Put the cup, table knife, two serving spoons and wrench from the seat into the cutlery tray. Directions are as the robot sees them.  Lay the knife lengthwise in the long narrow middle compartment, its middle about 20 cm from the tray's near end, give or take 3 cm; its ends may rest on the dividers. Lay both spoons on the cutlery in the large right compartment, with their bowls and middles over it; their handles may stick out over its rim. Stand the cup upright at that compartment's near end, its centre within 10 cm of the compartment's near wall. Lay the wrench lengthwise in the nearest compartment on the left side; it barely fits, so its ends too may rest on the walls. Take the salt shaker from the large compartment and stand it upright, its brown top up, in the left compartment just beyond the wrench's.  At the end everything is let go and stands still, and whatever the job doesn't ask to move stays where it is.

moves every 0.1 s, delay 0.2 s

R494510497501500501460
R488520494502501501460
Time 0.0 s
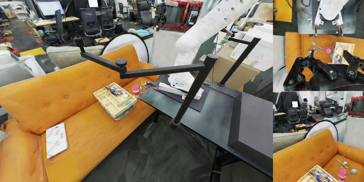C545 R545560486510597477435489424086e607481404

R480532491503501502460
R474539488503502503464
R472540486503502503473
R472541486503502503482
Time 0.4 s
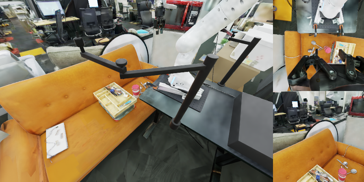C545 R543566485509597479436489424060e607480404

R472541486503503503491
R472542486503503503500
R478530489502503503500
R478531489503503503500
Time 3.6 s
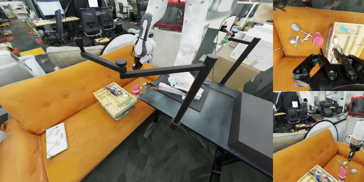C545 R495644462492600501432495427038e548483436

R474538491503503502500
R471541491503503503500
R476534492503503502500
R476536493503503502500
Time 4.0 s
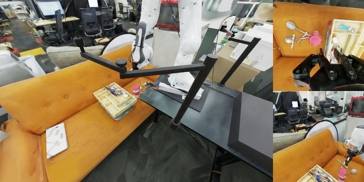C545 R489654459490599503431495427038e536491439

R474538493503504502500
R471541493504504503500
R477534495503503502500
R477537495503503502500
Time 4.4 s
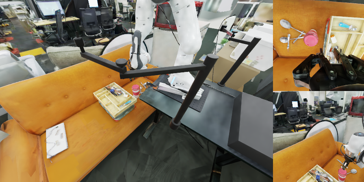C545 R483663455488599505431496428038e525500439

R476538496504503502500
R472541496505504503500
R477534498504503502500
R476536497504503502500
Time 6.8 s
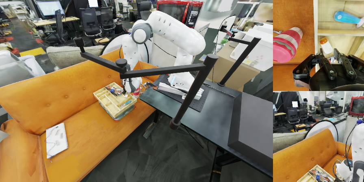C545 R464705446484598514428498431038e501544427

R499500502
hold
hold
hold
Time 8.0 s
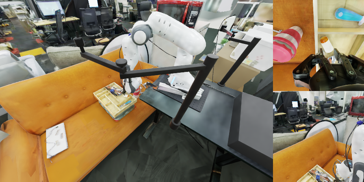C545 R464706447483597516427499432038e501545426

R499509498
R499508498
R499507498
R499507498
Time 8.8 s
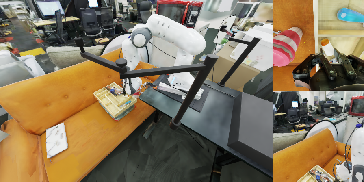C545 R464710447483597516427499432038e501549426

R501502498
R501502498
R501502498
R501502498
R501502498
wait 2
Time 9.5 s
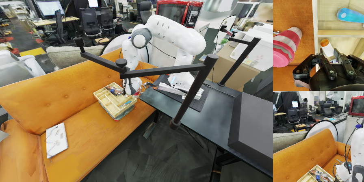C545 R464710447483597516427499432038e501549426

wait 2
R498500498
R495499496
R492499493
R489499490
R488499489
R489499489
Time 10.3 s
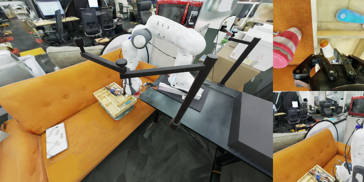C545 R463711446483597516427498432038e501550425

R493499492
R496498496
R498493500
R498488502
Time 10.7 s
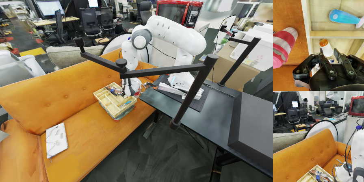C545 R461710443481597515427497431038e501550424

R500488502500496498500
R503489501500491499500
R505489500500486499500
R508489501500483499500
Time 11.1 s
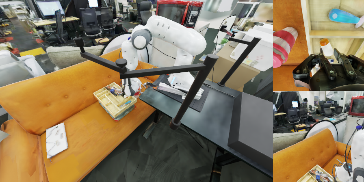C545 R460710443481597515428497431038e501550424

R509489501499482499500
R509489500499482500500
R508488499499481500500
R508488499499481500500
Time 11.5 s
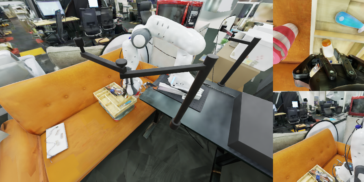C545 R462710444479597513438497422038e501550428

R508488499500481500500
R508488499500481501500
R508488499500481501500
R508488498500481501500
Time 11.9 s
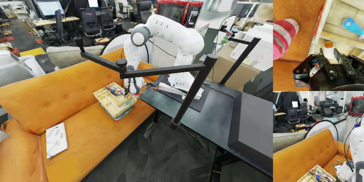C545 R464710444477597508453496412038e502550435

R506489499500486500500
R504489500500491500500
R502489499500494500500
R500489499500495500500
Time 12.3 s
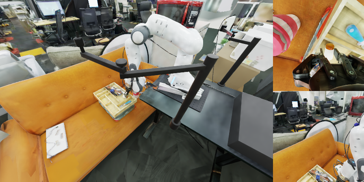C545 R466710444475597504464495407038e502550439

R500490499500496500500
R500490500501496499500e501489498
R501490500e501489498
R501492500
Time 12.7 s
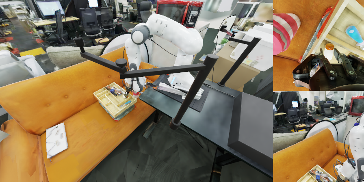C545 R466709443475597504467495406038e503549440

R501495500
R502498500
hold
R501503500
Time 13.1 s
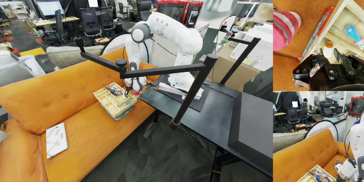C545 R466707443474597504469495405038e503547440

R501503500
R500503500
R499502501
R498502501
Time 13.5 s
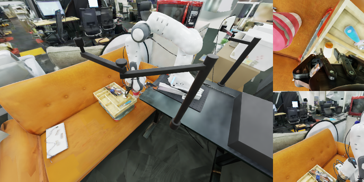C545 R467707443475597503469495405038e503547440

R498501501
R497501501
R498501501
R498501501
hold
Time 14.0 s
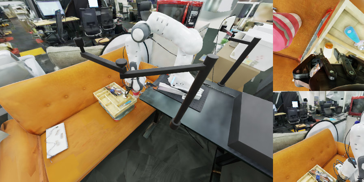C545 R467707443476597503469495405038e503547440

hold
hold
R501501501
R501501501
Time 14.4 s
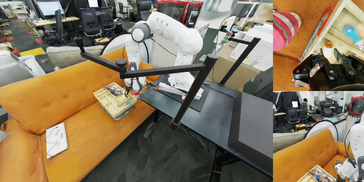C545 R466707443476597503469496405038e503547440

R500504500499501500500
R500507499499502499500
R499508498499503498500
R498510497499503498500
R498511496499504498500
R498510495499503499500
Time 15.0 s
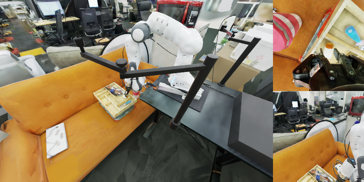C545 R466708443477597504468496405038e503547440

R498512496499503499500
R498513496498504499500
R499512497498504499500
R499512497499503499500
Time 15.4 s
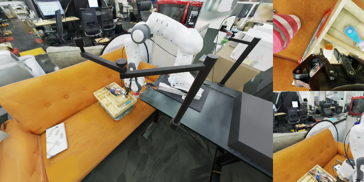C545 R466710443479598503467496406038e502548438

R499512497
R499511497
R499512498
R499513499
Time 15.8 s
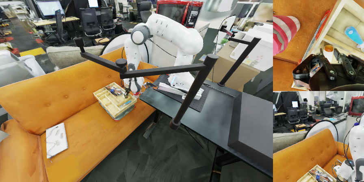C545 R466712442481598503466496406038e502550438

R499512499
R499509499
R499507499
R499505499
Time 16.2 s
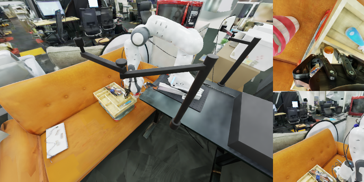C545 R466714442481598503466496406038e502552438

R500504500
R500504500
R500503500
R500503500
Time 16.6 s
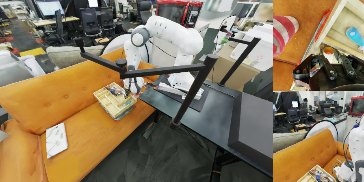C545 R466715442481598503465496406038e502552438

hold
hold
hold
hold
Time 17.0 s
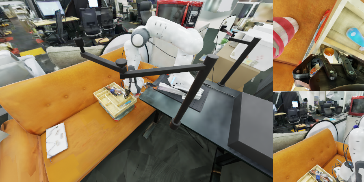C545 R466716442481598503464496407038e502553438

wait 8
R500499499500500501462
R500499499500500500462
R501499499500500500466
R501500499500500500471
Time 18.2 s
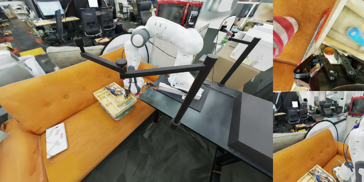C545 R465716442480598503464496407029e502554438

R501500499500500500471
R502500500500500500471
R502500500
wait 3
R500488500
R500475500
R496460499499505497490
R492448498498510494490
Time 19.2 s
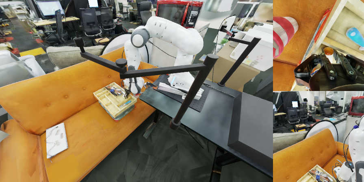C545 R466715442480598503464496407029e502552437

R488450497496517490490
R486457495495521486490
R485468493494523485490
R485476491493524485490
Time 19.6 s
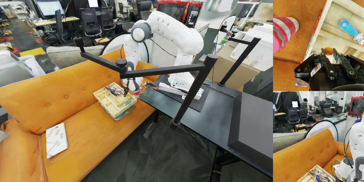C545 R462706442483599504455496411029e502544435

R483483491492525486490
R481487492492525487490
R479489492491525488490
R478489491489525488490
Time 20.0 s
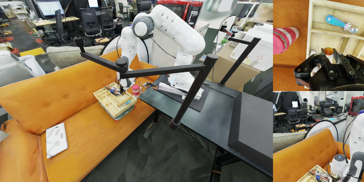C545 R458699441497600501435499424029e503535429

R477489489488525489490
R476489489487525490490
R475489488486525491490
R475490488485525491490
